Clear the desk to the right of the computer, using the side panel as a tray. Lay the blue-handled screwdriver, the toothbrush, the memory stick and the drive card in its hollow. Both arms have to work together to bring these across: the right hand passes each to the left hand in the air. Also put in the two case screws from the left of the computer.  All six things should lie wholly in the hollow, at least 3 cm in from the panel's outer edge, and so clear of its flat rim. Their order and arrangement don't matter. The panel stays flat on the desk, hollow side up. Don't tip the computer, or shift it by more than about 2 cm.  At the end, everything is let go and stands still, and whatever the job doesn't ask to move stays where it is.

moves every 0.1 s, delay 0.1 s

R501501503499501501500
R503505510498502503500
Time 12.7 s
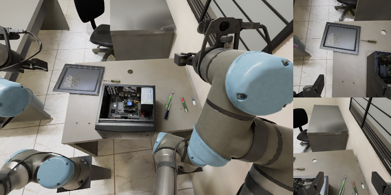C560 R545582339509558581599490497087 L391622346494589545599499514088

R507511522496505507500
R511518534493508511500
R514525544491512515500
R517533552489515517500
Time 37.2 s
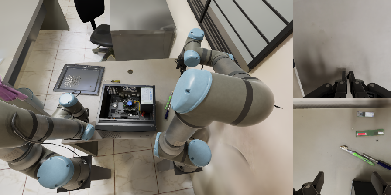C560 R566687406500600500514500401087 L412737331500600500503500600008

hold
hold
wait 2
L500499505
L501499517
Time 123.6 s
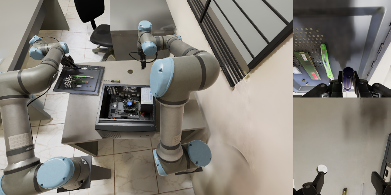C560 R501698432500600500514500401087 L364735447557582498503500600021

L499501499
hold
hold
hold
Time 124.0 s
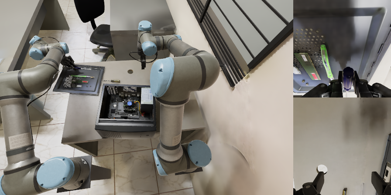C560 R501698432500600500514500401087 L364735446557582498503500600021

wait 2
L499505500
L500510500
L500514500
L500515499
L500511499
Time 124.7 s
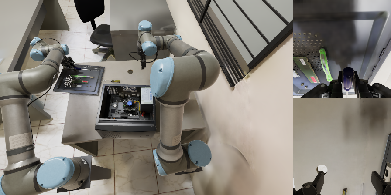C560 R501698432500600500514500401087 L364739446557582498503500600021

L500509499
L500509500
L501509500500500500514
L501506500500500500511
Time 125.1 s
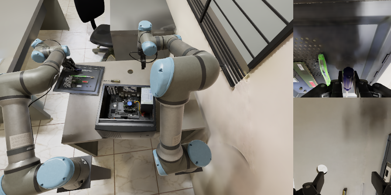C560 R501698432500600500514500401087 L364742446557582498503500600021

L501502500500500500511
L500501500500500500505
L500496500
L501491500
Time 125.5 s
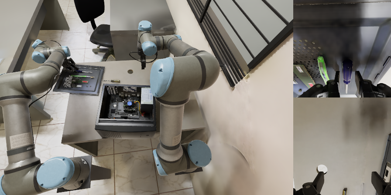C560 R501698432500600500514500401087 L364742446557582498503500600032

L501485500
L500482501
L500487500
L500486501501500500540
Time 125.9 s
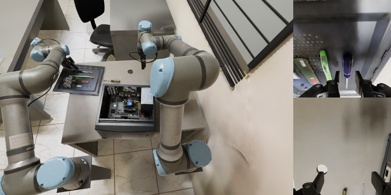C560 R501698432500600500514500401087 L364738446557582498503500600032

L500484501501500500540
L500486501501500500540
L501492500500501500540
L500496501500501500529
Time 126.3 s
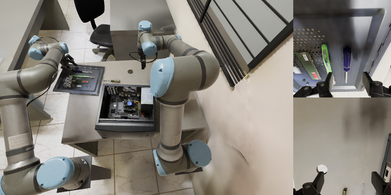C560 R501698432500600500514500401087 L364734446557582498503500600072

L500498501500500500516
hold
hold
L501498501
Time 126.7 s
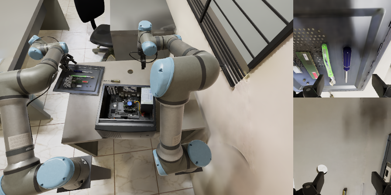C560 R501698432500600500514500401087 L364734446557582498503500600088

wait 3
L496483492
L486449473
L478420453
L480427454
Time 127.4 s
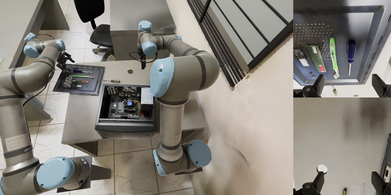C560 R501698432500600500514500401087 L361723441557582498503500600088

L490462474
L497490492
L498501499
hold
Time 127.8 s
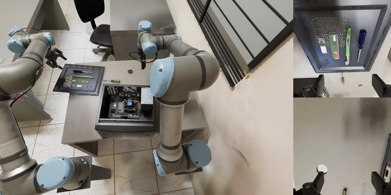C560 R501698432500600500514500401087 L358709432557582499503500600088

hold
hold
hold
hold
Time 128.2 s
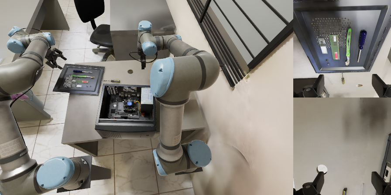C560 R501698432500600500514500401087 L358709432557582499503500600088

hold
hold
hold
hold
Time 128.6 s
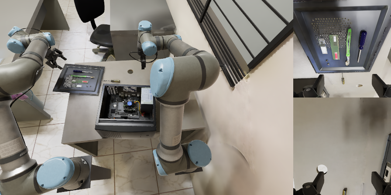C560 R501698432500600500514500401087 L358709432557582498503500600088

hold
hold
hold
hold
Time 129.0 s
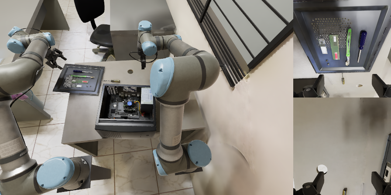C560 R501698432500600500514500401087 L358709432557582498503500600088

hold
hold
hold
hold
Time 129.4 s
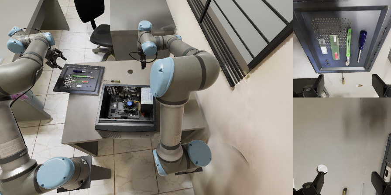C560 R501698432500600500514500401087 L358709432557582498503500600088

done
